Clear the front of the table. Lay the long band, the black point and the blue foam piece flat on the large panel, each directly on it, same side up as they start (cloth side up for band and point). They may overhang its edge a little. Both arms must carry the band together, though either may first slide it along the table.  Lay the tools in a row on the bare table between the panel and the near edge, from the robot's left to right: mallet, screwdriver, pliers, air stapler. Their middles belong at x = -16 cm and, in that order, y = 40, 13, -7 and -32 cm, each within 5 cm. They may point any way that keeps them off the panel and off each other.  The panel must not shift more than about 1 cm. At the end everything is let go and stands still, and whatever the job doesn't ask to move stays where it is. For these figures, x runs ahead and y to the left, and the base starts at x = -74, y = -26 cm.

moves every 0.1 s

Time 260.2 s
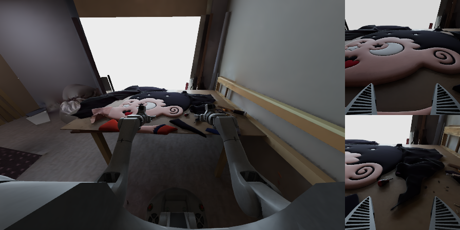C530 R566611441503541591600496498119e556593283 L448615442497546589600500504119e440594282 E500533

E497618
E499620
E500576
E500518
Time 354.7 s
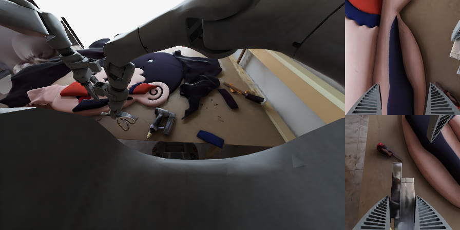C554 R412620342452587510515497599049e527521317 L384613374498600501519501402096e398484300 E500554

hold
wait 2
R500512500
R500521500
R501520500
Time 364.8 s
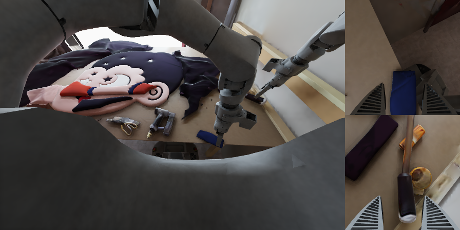C554 R645613380508596527571475566083e629504281 L565630303518598492453501412079e481493317 E500554

L506515498
L505514499e502517503
L505513500e500518504
L503511498
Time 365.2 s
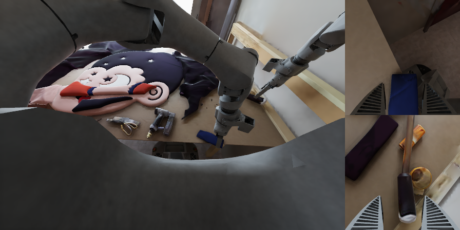C554 R645613380508596527571475566083e629504281 L567635302518598491452501412079e483499318 E500554

L502508500
L502507502
L503507502
L503507501e498513503
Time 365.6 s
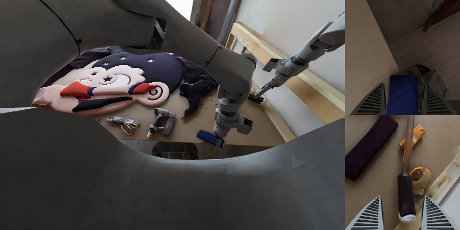C554 R645613380508596527571475566083e629504281 L567638301518598491452501412079e483501318 E500554

L503506501e497513504
L501504500
L501502502
L502501503
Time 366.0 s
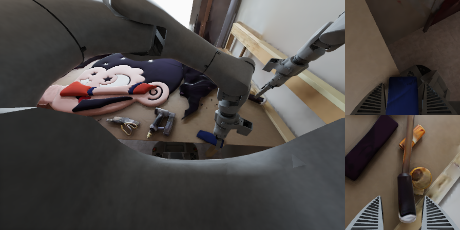C554 R645613380508596527571475566083e629504281 L568639301518598491452500412079e483504318 E500554

L501501503
L501500503
L501500503
L501500503
L501500503
hold
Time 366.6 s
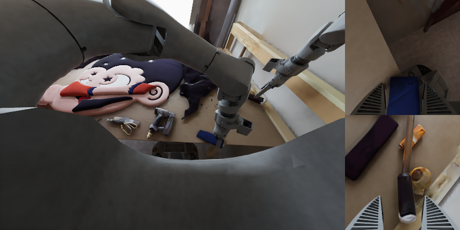C554 R645613380508596527571475566083e629504281 L568639301518598491452501412079e483505318 E500554

hold
hold
hold
hold
L500501500
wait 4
L500500500
L500499500
L500499500500501500460
L500499500500501500460
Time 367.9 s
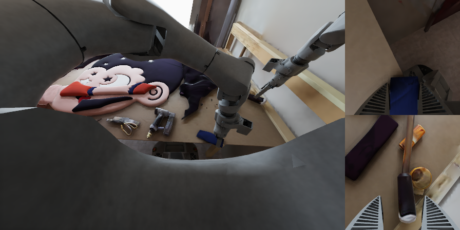C554 R645613380508596527571475566083e629504281 L568639302518598492452502412055e483504318 E500554

L499500498499500500460
L499500498500500500460
L499500498500500500460
L499500498499500501460
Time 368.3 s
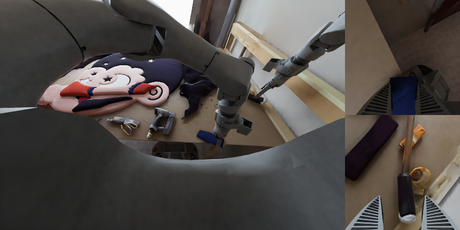C554 R645613380508596527571475566083e629504281 L568639302518598492452502412050e483504318 E500554

hold
hold
hold
hold
L499488500
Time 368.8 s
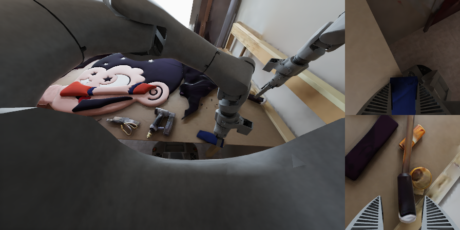C554 R645613380508596527571475566083e629504281 L568639301518598491452501412050e483503318 E500554

L499475500
L498467505501499499490
L494466510
L489469517501497500490
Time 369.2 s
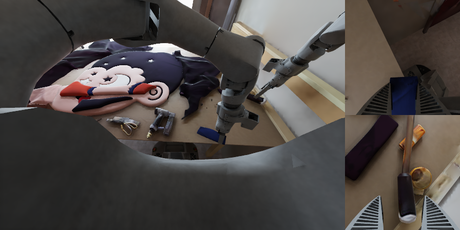C554 R645613380508596527571475566083e629504281 L566627303518598491453501412050e479496319 E500554

L485473520500495500490
L481480524500494500490
L479485526500494500490
L477491528500494500490
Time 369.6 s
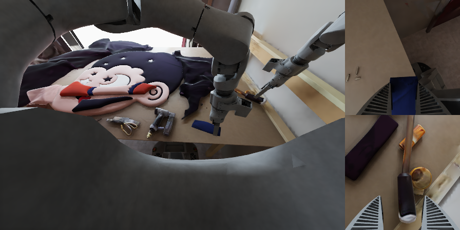C554 R645613380508596527571475566083e629504281 L558620312518598492459501409050e470491321 E500554

L477495529501494499490
L486497519501496499490
L487498519500496499490
L481499525500495499490
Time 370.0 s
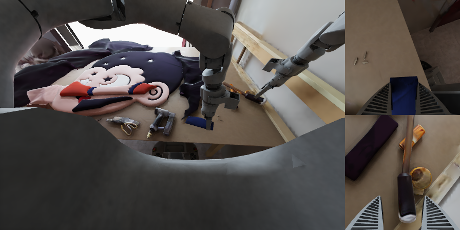C554 R645613380508596527571475566083e629504281 L551620320519598493466500406050e462490323 E500554

L477499531501493500490e478493502
L487498520501496499490e488494500
L488497519500496499490
L482498524500495499490
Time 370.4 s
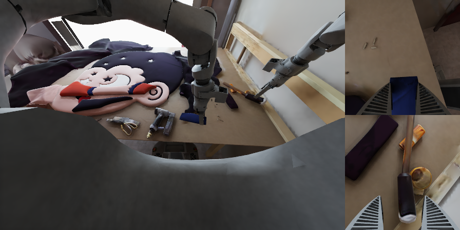C554 R645613380508596527571475566083e629504281 L543620328519598495472500404050e456488324 E500554

L477498530501493499490
L487497521501496499490
L487498521501496499490
L481499526501495499490
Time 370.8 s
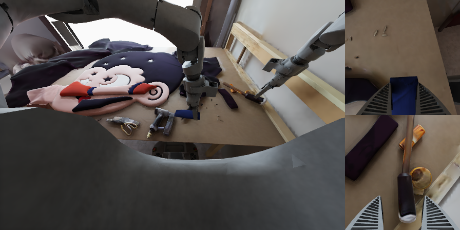C554 R645613380508596527571475566083e629504281 L536620337520598496479500402050e449488324 E500554

L476499532501493500490
L487497522501496500490
L487497523501496499490
L481498527501495499490
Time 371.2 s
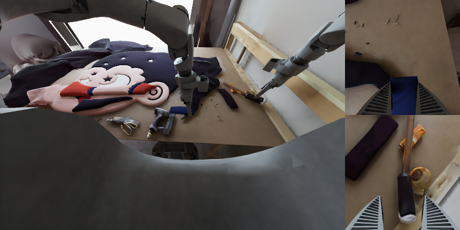C554 R645613380508596527571475566083e629504281 L528620345519598497486500401050e444488324 E500554

L476499533501493499490
L486498522501496499490
L485498522501496500490
L480498527501495500490
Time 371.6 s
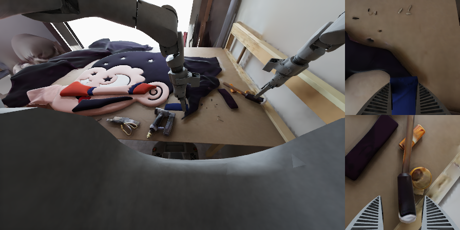C554 R645613380508596527571475566083e629504281 L520621354519598499492500400050e440488323 E500554

L476498533501493499490
L486498522501495499490
L485498522501496500490
L480499527501495500490
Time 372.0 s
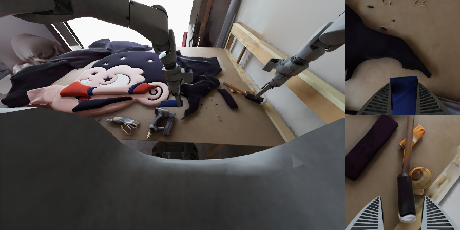C554 R645613380508596527571475566083e629504281 L513621363519598500500500400050e436488323 E500554

L476498533501493499490
L485498522501496499490
L484499521501496500490
L479499526501495500490
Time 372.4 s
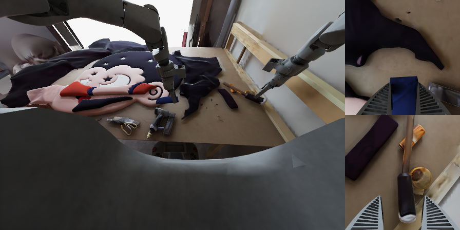C554 R645613380508596527571475566083e629504281 L505621372520598501507500400050e434489323 E500554

L475499531501494500490
L485499520501496500490
L484500520501496500490
L478501526501495499490
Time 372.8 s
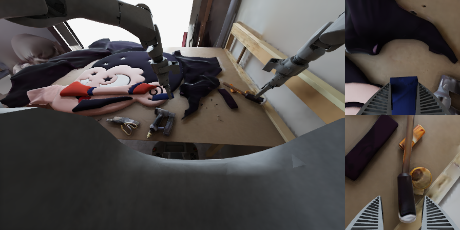C554 R645613380508596527571475566083e629504281 L498620381519598503513501401050e433490323 E500554

L482501522501495500490
L483503520500495500490
L479504523500495500490
L478508525501495500490
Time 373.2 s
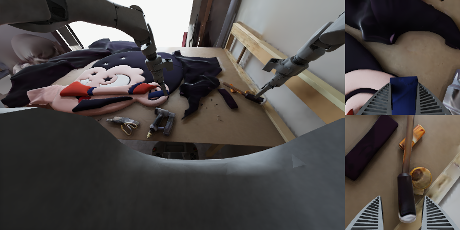C554 R645613380508596527571475566083e629504281 L490621390519598505521501402050e433492323 E500554

L482509521501496500490
L486509515500497500490
L492512510
L496514506
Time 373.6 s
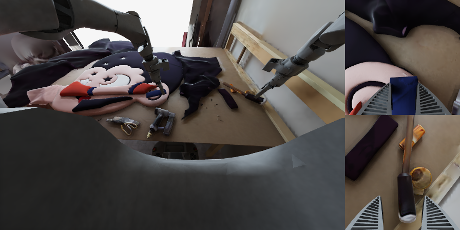C554 R645613380508596527571475566083e629504281 L485625395519598506525501403050e434496324 E500554

L497513503
L497510503
L497509503500499500490
L498508503
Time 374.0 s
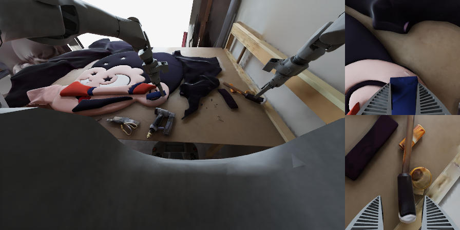C554 R645613380508596527571475566083e629504281 L484629396519598506526500403050e435498325 E500554

L499505503
L500505502
L500506502
L500505502
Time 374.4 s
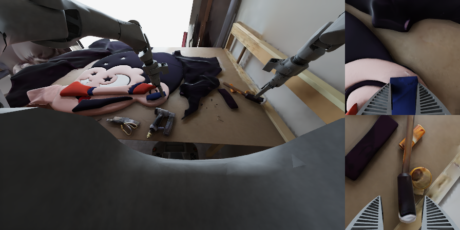C554 R645613380508596527571475566083e629504281 L484631396520598505526500404050e435500325 E500554

L500503502501501501526
L500502502501501501526
L499502502501500500523
L498501501
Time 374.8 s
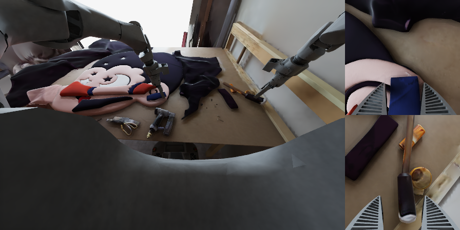C554 R645613380508596527571475566083e629504281 L484632397519598506526501403073e436500326 E500554

hold
hold
hold
hold
R504509502500499500491 L497488501
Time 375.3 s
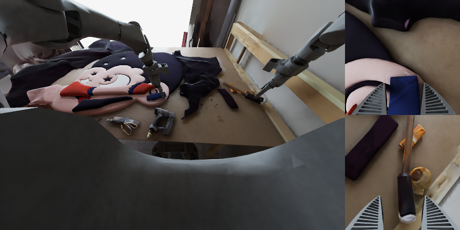C554 R646613381508596527571475566080e629504281 L484631396519598506526501403073e435499325 E500554

R507518505500499500491 L495476500
R506520506 L493468500
R504518504500499500500 L492469500
R503514503 L493473500
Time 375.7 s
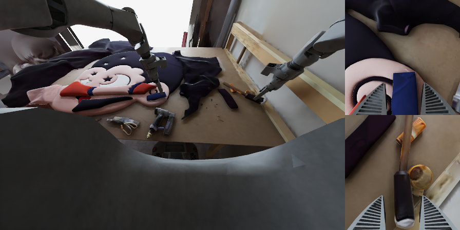C554 R649620382508596527570475567073e628507284 L482621396520598506526501403073e432493323 E500554

R501510503 L494480500
R500511504500499500500 L495485499
R499512505 L496487499
R499511504 L496489499
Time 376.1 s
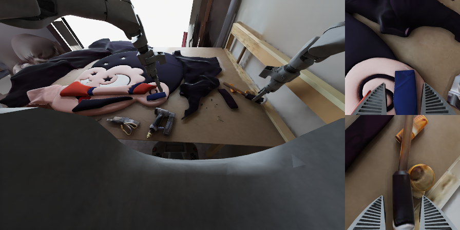C554 R649624383508596527569475567073e628509286 L480615396520598507526501403073e430490322 E500554

R499509503 L497491499
R499508503 L497493499
R498504502 L498496499
R498504502 L498498499
